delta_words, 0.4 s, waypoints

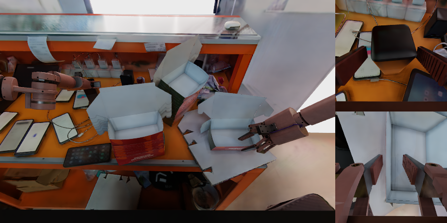R 280 505 322, -45 88 16, -2 -19 98, 36. L -380 475 625, -10 67 74, 99 -1 14, 81. Base. Head 0 46. Camera 575, 0 72 70, 100 0 0

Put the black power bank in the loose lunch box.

R left 2 down 3 tipaway 0 close 1 L left 1 down 4 away 5 tipaway 0 B500500500
